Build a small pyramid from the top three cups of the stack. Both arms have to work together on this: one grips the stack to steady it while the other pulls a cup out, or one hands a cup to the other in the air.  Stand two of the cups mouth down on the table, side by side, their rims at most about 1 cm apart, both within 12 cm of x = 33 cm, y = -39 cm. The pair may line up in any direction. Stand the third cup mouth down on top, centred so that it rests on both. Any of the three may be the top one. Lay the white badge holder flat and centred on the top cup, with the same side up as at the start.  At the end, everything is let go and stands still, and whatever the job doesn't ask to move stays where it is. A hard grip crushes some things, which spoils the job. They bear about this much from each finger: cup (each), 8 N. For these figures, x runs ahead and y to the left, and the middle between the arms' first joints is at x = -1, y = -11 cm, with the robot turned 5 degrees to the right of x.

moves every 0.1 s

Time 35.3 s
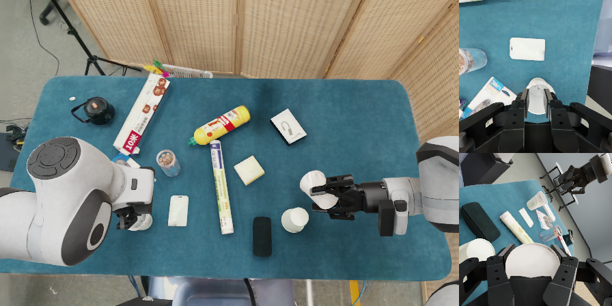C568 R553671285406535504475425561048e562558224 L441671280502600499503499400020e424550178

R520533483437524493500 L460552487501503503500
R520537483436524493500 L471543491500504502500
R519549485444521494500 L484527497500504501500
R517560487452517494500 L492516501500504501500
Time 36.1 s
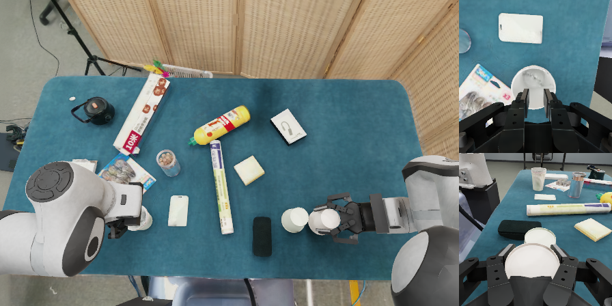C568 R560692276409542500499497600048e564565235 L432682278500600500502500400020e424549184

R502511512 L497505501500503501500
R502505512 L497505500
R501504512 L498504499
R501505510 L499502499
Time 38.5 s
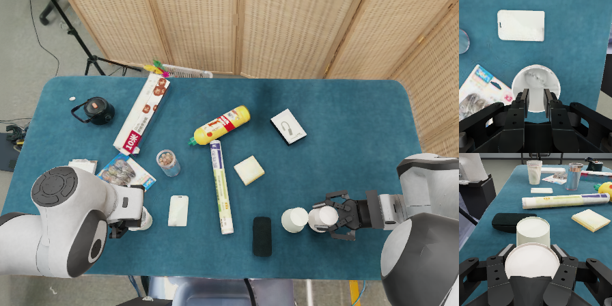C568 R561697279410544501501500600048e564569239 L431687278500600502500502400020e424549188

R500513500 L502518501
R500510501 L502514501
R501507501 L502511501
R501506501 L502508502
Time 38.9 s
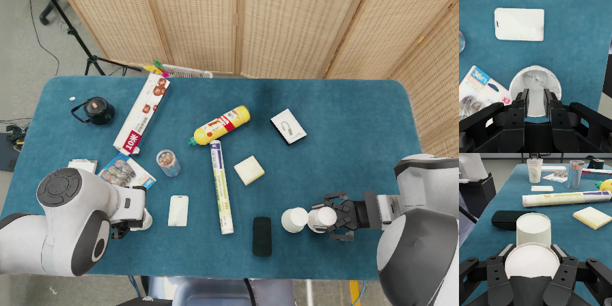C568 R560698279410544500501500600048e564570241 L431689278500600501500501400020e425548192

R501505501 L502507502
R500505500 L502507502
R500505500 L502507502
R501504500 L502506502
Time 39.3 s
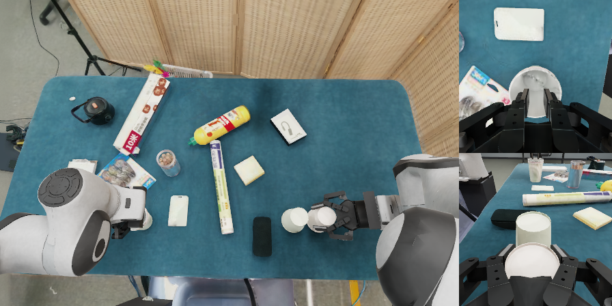C568 R560699279410544500500499600048e564570241 L431690278500600501500501400020e425548192

R501502500 L502505502
L502502503
L501500503
R500498500 L500499502
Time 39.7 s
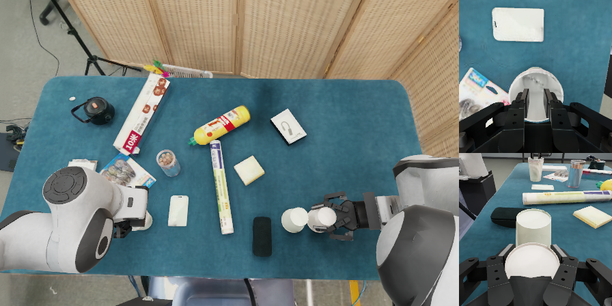C568 R561700279410544501500498600048e565571242 L432691278500600500500500400020e425548195

R499498500
R499498500
R499498500
R499498500
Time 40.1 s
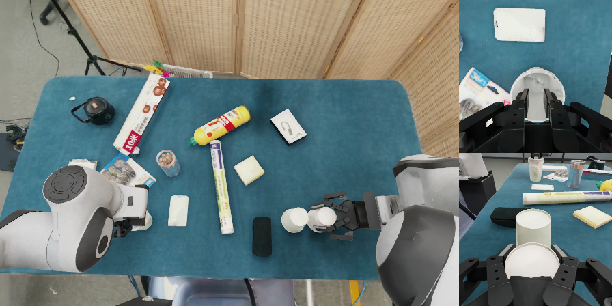C568 R561700279410544500500498600048e565571242 L432691279500600500500500400020e425548196

R499498500
R499498500
R499498500
R499498500
R499498500
R499498500500500500528 L500499498500500500528
R499498500500500500528 L500499498500500500528
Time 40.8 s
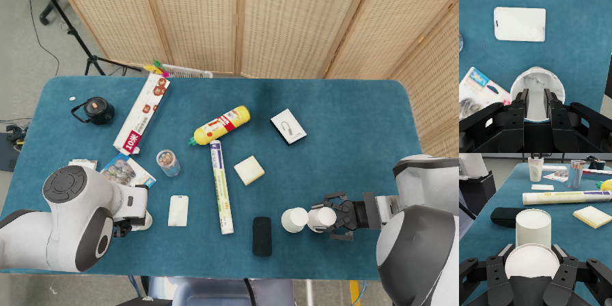C568 R561700279410544500500498600049e565571242 L432691279500600500500500400020e425548196

R499498500500500500527 L500499499500500500527
R499498500500500500515 L500499499500500500516
R499498500 L500499499500500500505
R499498500
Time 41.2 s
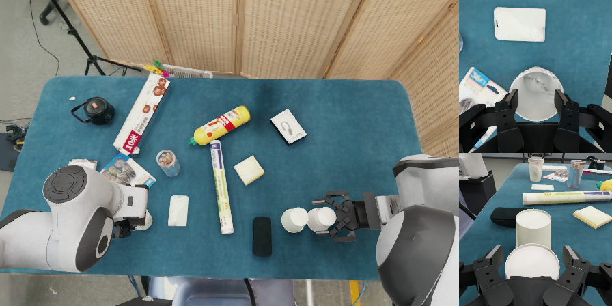C568 R561700279410544500499498600076e565571242 L432691279500600500500500400048e425548196

R499498500
R499498500
R499498500
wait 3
R503492499
R507484498
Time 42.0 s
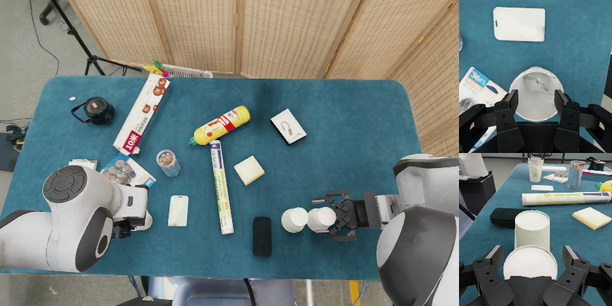C568 R561699279410544501499497600076e564570241 L432691279499600499500499400048e425548195

R516462499501500501500 L500497500
R525443498502499500500 L500494500
R524431500519491501500 L499487500
R520427505536484502500 L499480501
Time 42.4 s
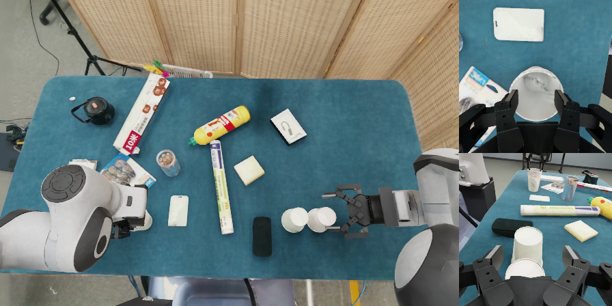C568 R564688281409542502499491600076e565566235 L432690278499600499500499400048e425548194

R508438507552477503500 L499471502
R500454507560473504500 L500465503
R493469506564471503500 L500453504
R489478507565471503500 L500444505
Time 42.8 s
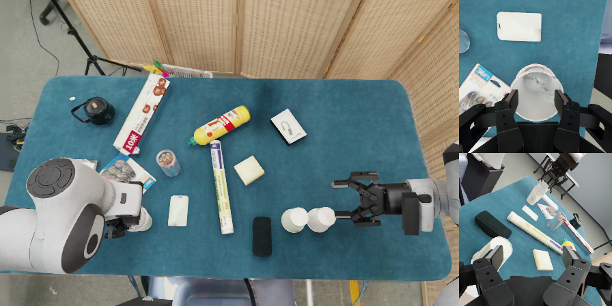C568 R564668285407536506477431569076e565559224 L432680278499600498500498400048e424550182

R486483509567472503500 L502434505
R485483512568474504500 L504428506502500498500
R483485515569476504500 L523434509502500495500
R482486516570478505500 L542443513502501491500
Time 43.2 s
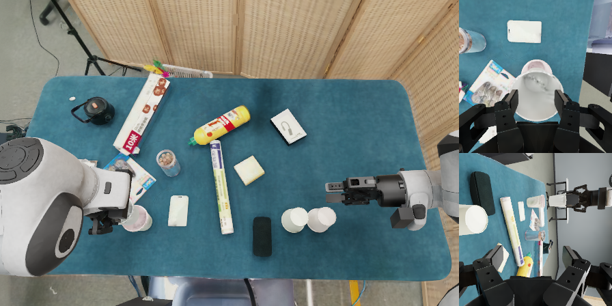C568 R558663289405531503469405500076e565559223 L433660279499600500501500400048e423553168

R480488516570479505500 L568462518501501486500
R479490516571480506500 L588477521499501482500
R478492516571481506500 L598488523498501481500
R477494516571481506500 L601494525497501480500
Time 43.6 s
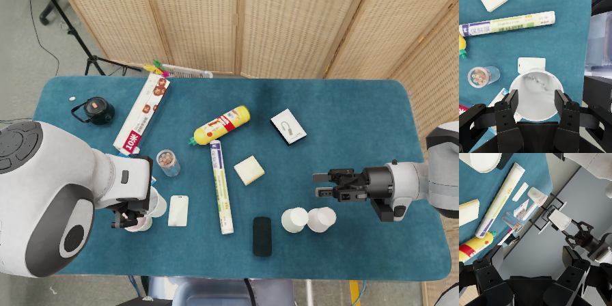C568 R551660293403525503479425437076e565559224 L450650281511599503501503400048e421554166

R478498516568483506500 L601497530497501480500
R478500516564483506500 L600498533497501480500
R484503514550487506500 L600499534497501480500
R490505513537490505500 L600498535497501481500
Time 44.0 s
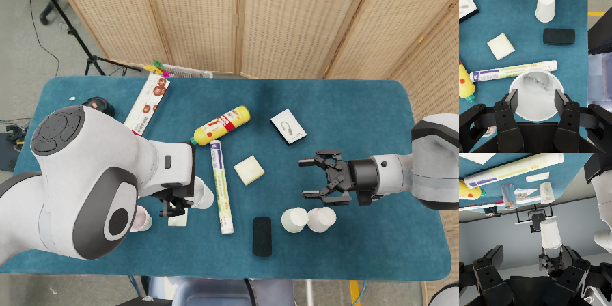C568 R541658296402520500497486401076e564559224 L481647286531595502500502400048e421551179

R498507510522495504500 L600498534497500481500
R504509508511497503500 L601498534498500481500
R506509506505499503500 L596499533498500482500
R507509506503499503500 L592500532499501483500
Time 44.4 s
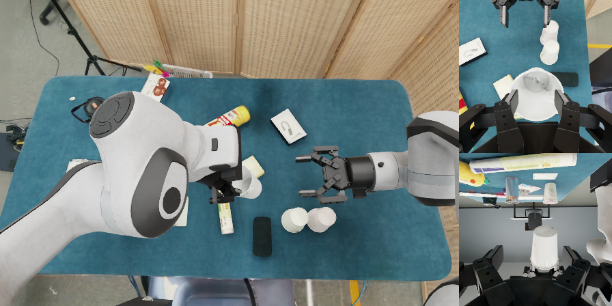C568 R540657297402520500500499400076e564559225 L507643292547588501502501400048e425548192

R506509505502499503500 L573503529499502486500
R506509505 L557505526499502489500
R505509505 L536507521500501492500
R503508504 L523508518500501494500
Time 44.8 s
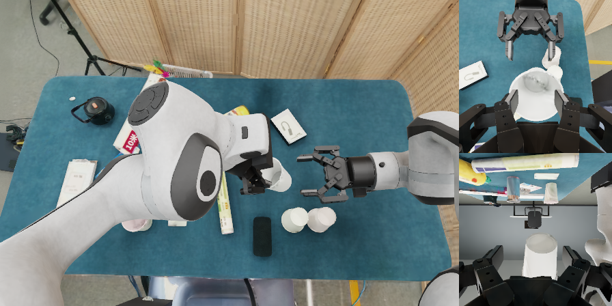C568 R541659298402518499501500400076e565561227 L521642296554584500501499400048e430548201

R501505502 L515508514501501496500
L512507511501501496500
R499498500 L512507511501501496500
R499496499 L512507510501501496500
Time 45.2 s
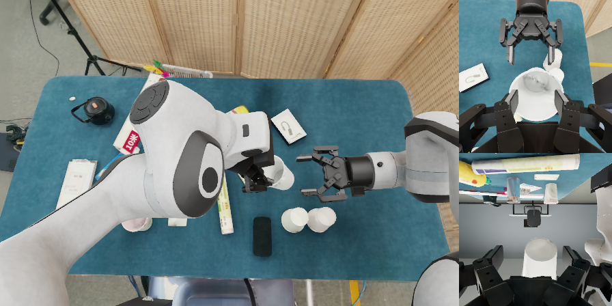C568 R542661299401517499501500400076e566562230 L522642296556583500501500400048e430549202

R500496499 L510508509
R500497498 L508508507
R499497498 L505505505
R499497498 L502501503
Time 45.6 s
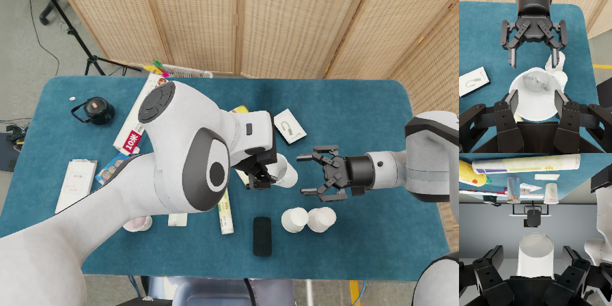C568 R542660299401517499501500400076e566562230 L524645298557582500500500400048e432549205

R499497498 L500498501
R499497498 L498496499
R499497498 L498497497
R499498498 L498498497
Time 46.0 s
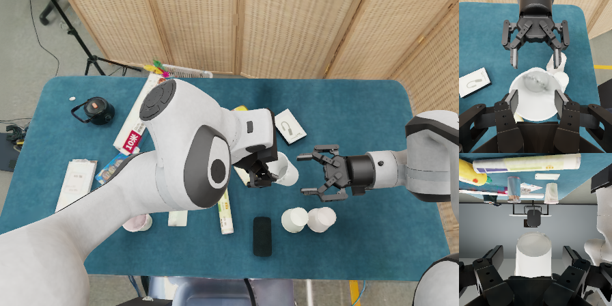C568 R542660299401517499501501400076e566562230 L525645299557582500500500400048e432549206

R499499497 L498498496
R499500497 L498498496
R500501498 L498498496
L498498497
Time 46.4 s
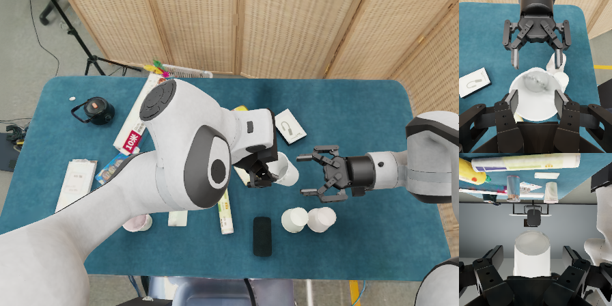C568 R541659298401516499501501400076e565562229 L525645299557582500500500400048e432549206

L498498497
L497499497
L497500496
L498501497
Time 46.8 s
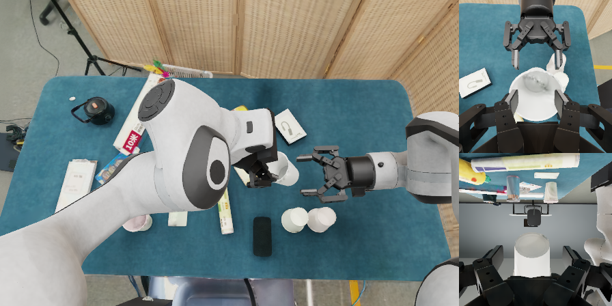C568 R541659298401516499501500400076e565562229 L525644299558582500500500400048e432549206

L498501497
hold
hold
hold
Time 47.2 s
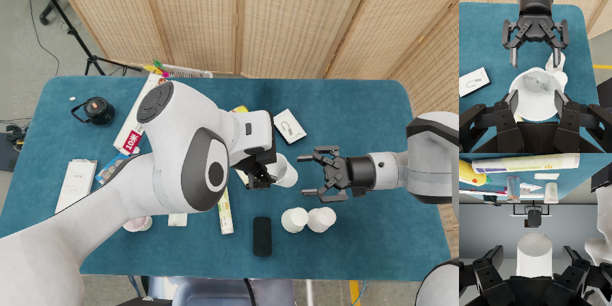C568 R542660298401517499501500400076e565562229 L524644298557582500500500400048e432549205

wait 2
R496501500
R493501500
R483503499
R474504499
R465505498
R461505498
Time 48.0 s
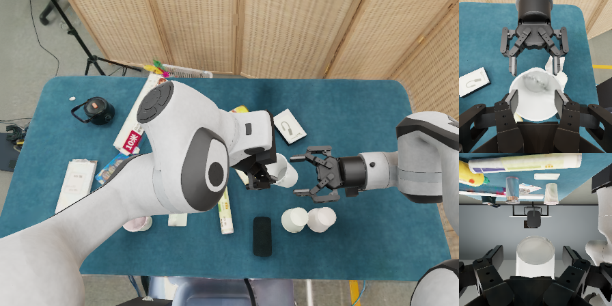C568 R536661298402517499501500400076e564561229 L524644298557582500500500400048e432549205

R465504497
R472502497
R481501498
R487500499
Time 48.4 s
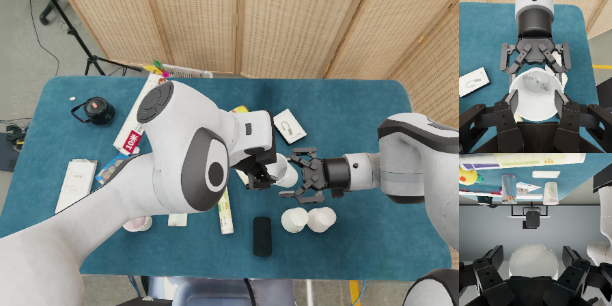C568 R528662298402518498502499400076e561560228 L524644298557582500500500400048e432549205

R492500500
R494499501
R495499501
R495499501
R495500501
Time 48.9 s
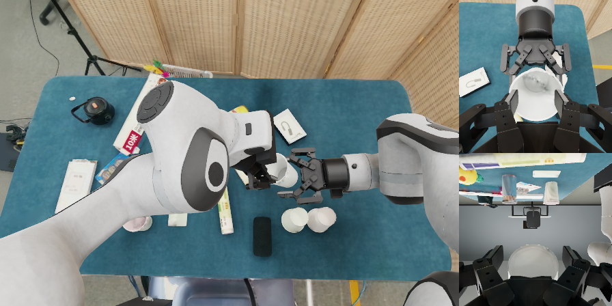C568 R528662298402518498502499400076e561560228 L524644298557582500500500400048e432549205

R495500501
R496500500501501500474
R497500500501501500474
R499499499501500500475
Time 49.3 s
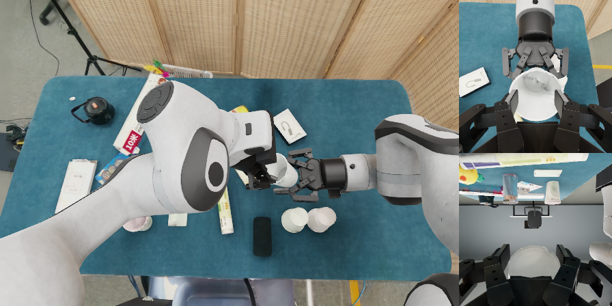C568 R527662298402517499501499400060e561560227 L524644298557582500500500400048e432549205

R500499499501500500490
hold
hold
hold
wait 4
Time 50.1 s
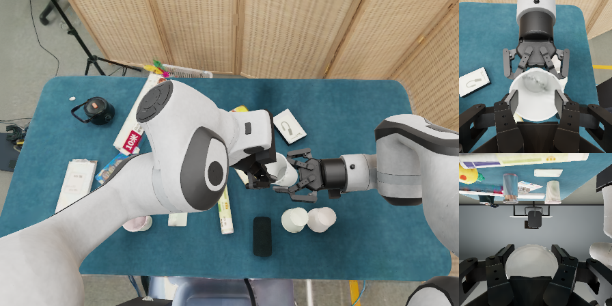C568 R526662298402518500500500400050e561560227 L524644299557582500500500400048e432549205

L501500500500500501472
L501500500500500501472
L501501500500500501472
L499501501500500501486
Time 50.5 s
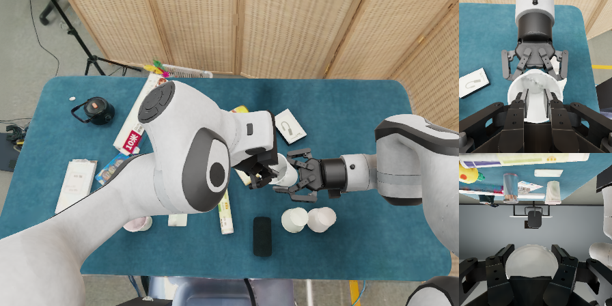C568 R526662298402518500501501400050e561560227 L525644298557582500500500400020e432549205

L498501502
L498501503
R500500500 L500500500500500500500
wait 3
L496494500
L492488499
R502500499494501499500 L475476499499496501500
R505499497489503499500 L458466497498492503500
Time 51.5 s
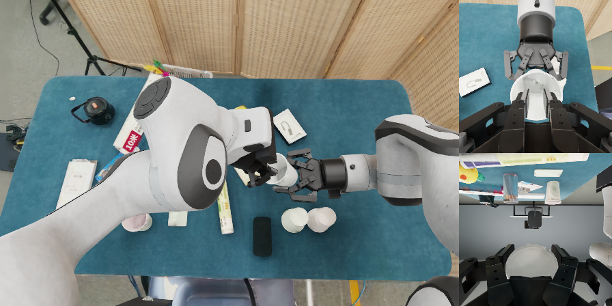C568 R527662298402518500500499400050e561559227 L523641299557582500502499400019e431549203

R511498494473507498500 L440484494493477508500
R516497491459510496500 L427508489489463512500
R520495487446513495500 L423534483485453516540
R523494484439514494500 L424550479484448518540
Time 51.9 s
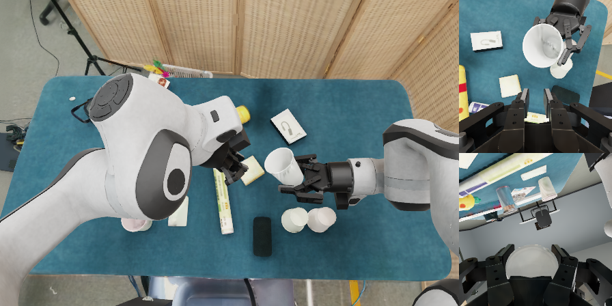C568 R531662297402519503490460409050e561559225 L504642299545589507538488408026e427548194

R523494481435515493500 L427555481484445519540
R523495480433516492500 L430554484485444519538
R522496480433516492500 L430553486486445519526
R522497480433517493500 L430552488486446519515
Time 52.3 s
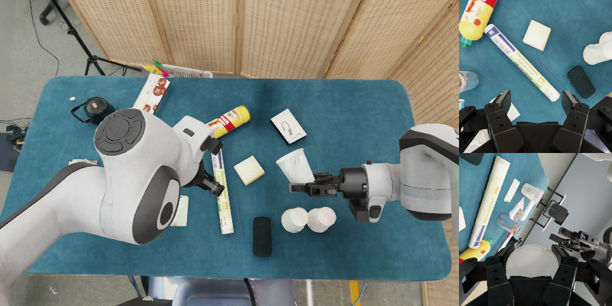C568 R537661293403524504477417450050e561556220 L485656295523597509580486442065e429549189

R521498480433518493500 L434557489488452516500
R521499480433519493500 L440563490489457514500
R520500480433520493500 L452573492491469510500
R520500480433520493500 L464582495493478507500
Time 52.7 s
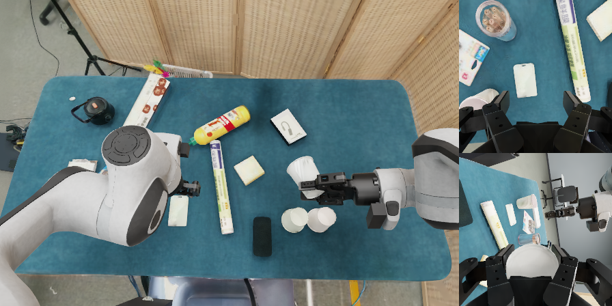C568 R543660289405530504471406519050e561554216 L465672291503600503599498487069e433549192

R518500480434521493500 L477585498496488503500
R517501481434522493500 L487585499497494500500
R516502481435523492500 L495569500498498498500
R516502480435524492500 L500553500498500497500
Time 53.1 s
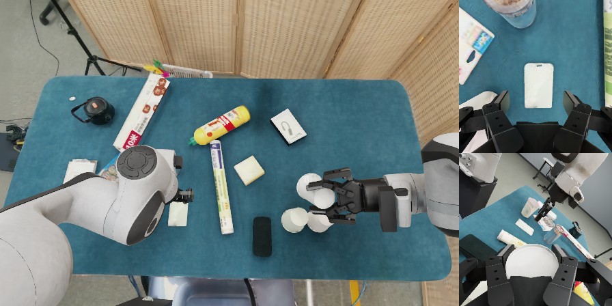C568 R548661284407536503482449584050e561553212 L457696290498600500600502498069e431550214

R514514481442522492500 L502532501
R513526483449519493500 L503516503
R510531487466512495500 L502505505
R507533490479506496500 L502501506
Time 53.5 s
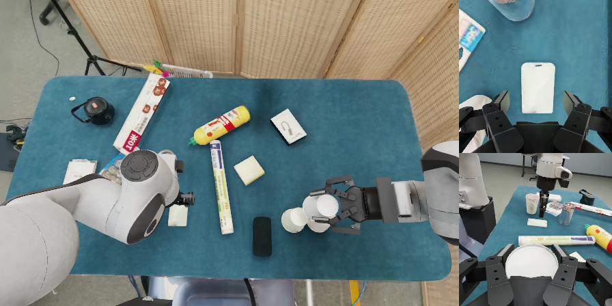C568 R550665280408540503498490599050e561553210 L458702289500600498600500498069e430552221

R506527494488502497500 L502502505
R506520497492500498500 L501502504
R506513499494499498500 L501503502
R506509501495499498500 L501503501
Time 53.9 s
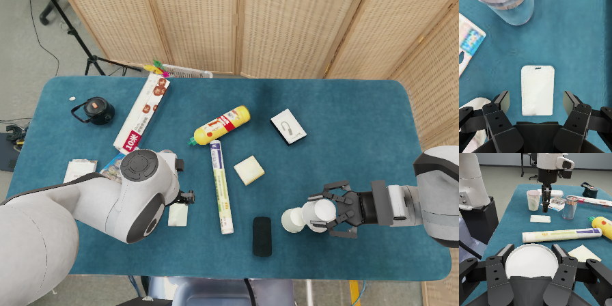C568 R550670278409541502500497600050e562554213 L458701291500600499600500497069e430552222

R506507502496499498500 L501503500
R506506502496499498500 L502503499
R506506502497499498500 L502503499
R505505502498499498500 L501502500
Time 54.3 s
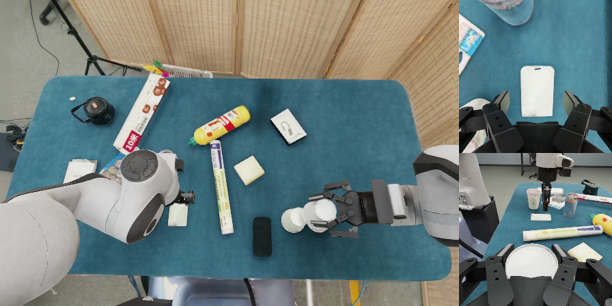C568 R551670278409542501501499600050e562554213 L458702291500600499600500497069e430552222

R504504501
R502502501
hold
L501499500
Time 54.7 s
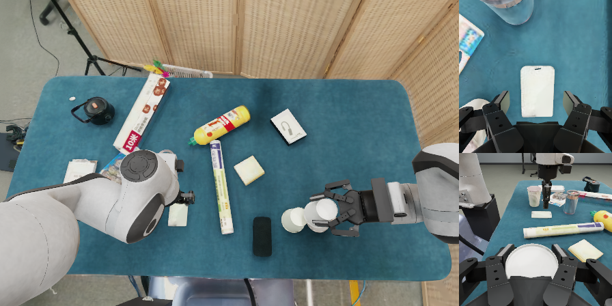C568 R552672279410543500500500600050e562554215 L458703291500600499600500497069e429553223

L501499500
R499499499
hold
hold
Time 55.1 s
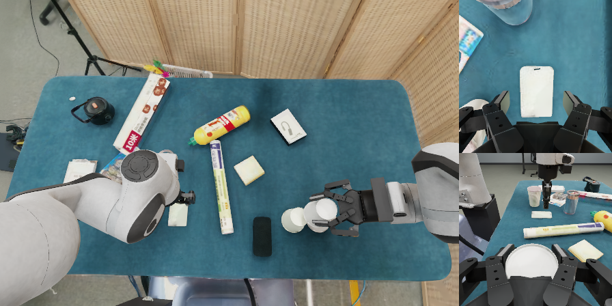C568 R552672279410543500500500600050e562554215 L458702291500600499600500497069e429553223

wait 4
R499503499 L500503500
R499507499 L500507500
R499512499 L501515499
R499517499 L502522499
R499518499 L503528499
